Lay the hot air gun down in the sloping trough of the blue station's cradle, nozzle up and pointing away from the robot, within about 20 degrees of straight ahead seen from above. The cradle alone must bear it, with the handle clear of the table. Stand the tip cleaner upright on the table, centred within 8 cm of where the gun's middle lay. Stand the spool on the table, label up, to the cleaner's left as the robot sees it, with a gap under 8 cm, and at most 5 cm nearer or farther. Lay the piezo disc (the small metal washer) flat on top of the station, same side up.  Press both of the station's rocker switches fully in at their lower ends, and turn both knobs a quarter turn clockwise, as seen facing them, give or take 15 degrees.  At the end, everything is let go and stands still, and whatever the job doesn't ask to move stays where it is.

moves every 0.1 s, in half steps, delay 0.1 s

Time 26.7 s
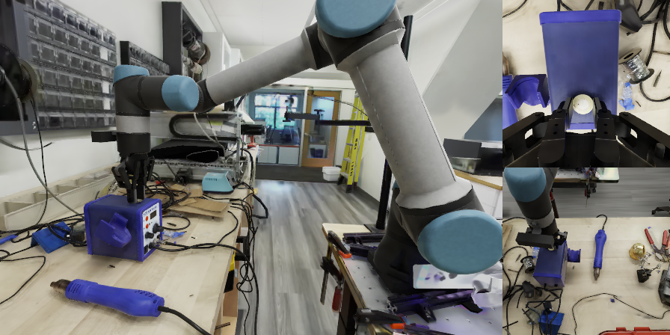C511 R427556403500600499520500598025

hold
R500500500500500500531
R500500500500500500531
R500484496500500500531
R499468492502500500522
R495464466504500500510
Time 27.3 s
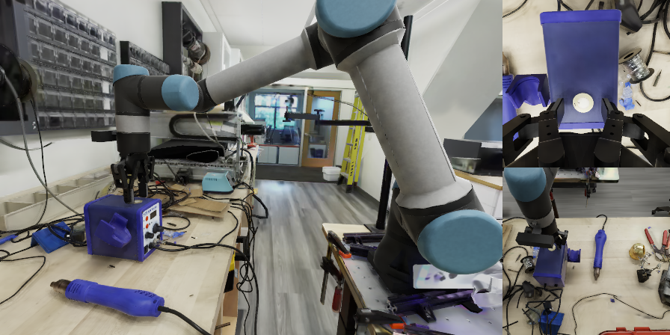C511 R427555403500600499520500598051

R491470445508500499500
R486482405510500499500
R484490383514500499500
R482512367514500497500
R483526369514500497500
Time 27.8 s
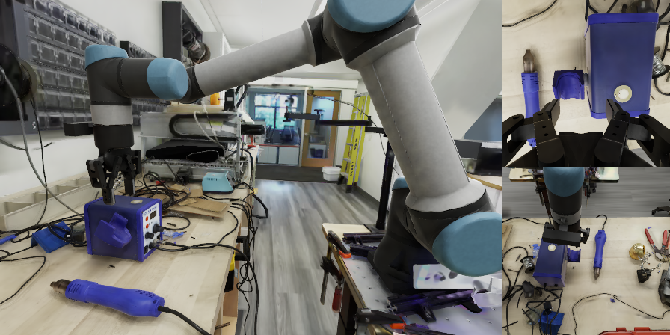C511 R425551385501600506520493598056

R484560383510500497500
R485582395508500499500
R487602423
R491604439
R495582464
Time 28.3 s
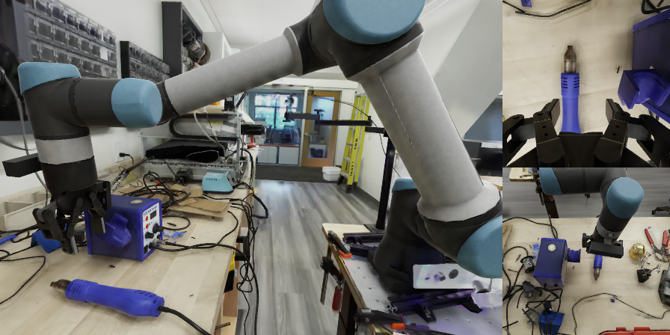C511 R421567361502599513520487597056

R498560474
R499528488
R501514494
hold
hold
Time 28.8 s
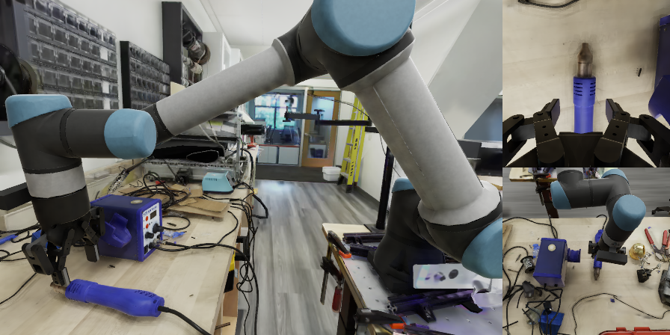C511 R421576356503599513520487597056

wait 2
R498518504
R497534508502502500500
R497552510
R499558512
R501552510
R501542508
